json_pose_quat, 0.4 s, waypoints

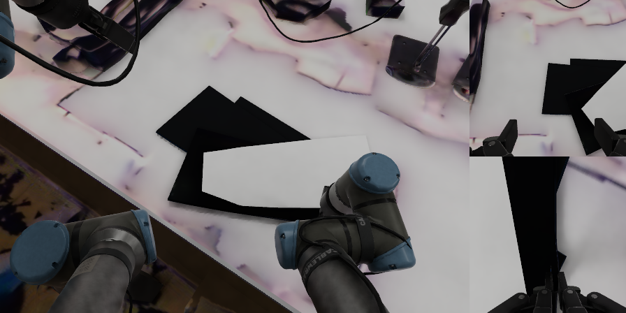R 421 -145 53, 0 0 -100, -90 -44 1, 9. L 369 370 427, 48 1 -88, 0 -100 -2, 88. Camera 102 -45 822, 41 22 -89, 53 -84 3
{"right": {"position": [0.421, -0.145, 0.053], "rotation": [0.003, 0.847, -0.531, -0.001], "gripper": 0.009}, "left": {"position": [0.369, 0.370, 0.427], "rotation": [0.007, -0.968, 0.004, -0.249], "gripper": 0.088}}

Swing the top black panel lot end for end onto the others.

{"right": {"position": [0.360, -0.128, 0.053], "rotation": [0.001, 0.747, -0.665, -0.001], "gripper": 0.000}}
